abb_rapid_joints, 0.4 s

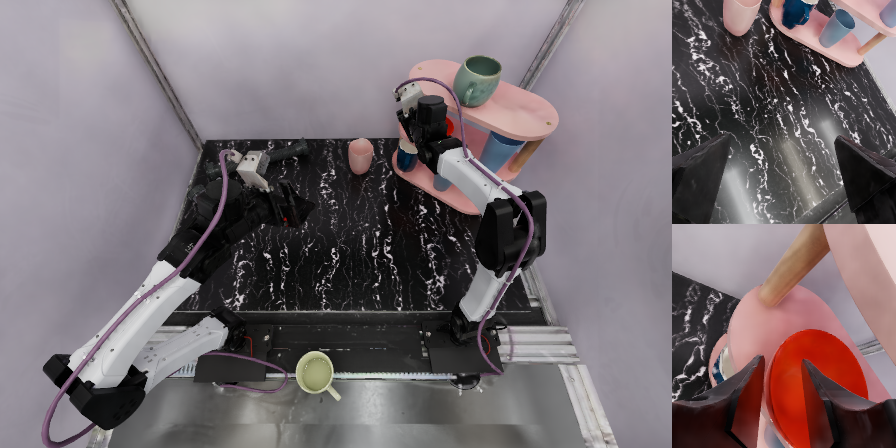R joints 14 105 88 -1 16 -26, 551 -225 267, 95 -3 -30, 12 -86 50, 32. L joints -34 50 55 -22 3 -24, 246 115 311, 76 -57 -29, -44 -80 41, 87. Camera -136 21 855, 51 0 -86, -2 -100 -2
T_ROB_R: MoveAbsJ [14.5,105.1,87.6,-0.5,15.7,-26.1], vmax, fine, tool0;
T_ROB_R: g_MoveTo 32.4;
T_ROB_L: MoveAbsJ [-33.8,50.0,55.0,-22.5,2.6,-24.4], vmax, fine, tool0;
T_ROB_L: g_MoveTo 87.4;

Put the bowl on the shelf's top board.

T_ROB_R: MoveAbsJ [14.5,104.9,85.6,0.0,14.4,-26.0], vmax, fine, tool0;
T_ROB_R: g_MoveTo 28.1;
